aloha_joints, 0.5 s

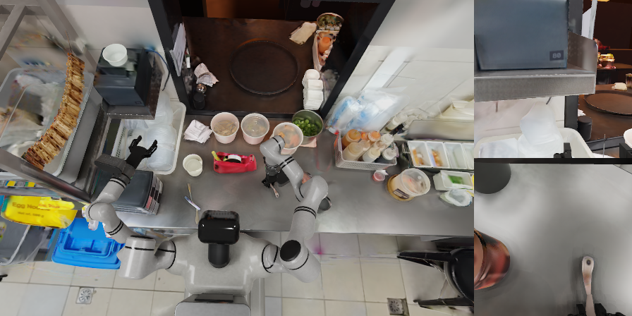R joints 62 93 -111 -60 -118 -106 2, 346 -210 18, -15 -10 -98, -55 83 0, 16. L joints -7 -113 35 122 111 82 -150, 429 323 264, 94 -26 -23, -26 -97 2, 62. Camera -35 -42 1185, 40 0 -92, 3 -100 2
[-0.125, -1.977, 0.616, 2.135, 1.945, 1.432, -2.619, 1.00, 1.077, 1.628, -1.938, -1.051, -2.059, -1.849, 0.042, 0.26]

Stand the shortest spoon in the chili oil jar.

[-0.125, -1.977, 0.616, 2.135, 1.945, 1.432, -2.619, 1.00, 0.855, 1.292, -1.677, -1.649, -1.893, -1.930, 0.228, 0.00]
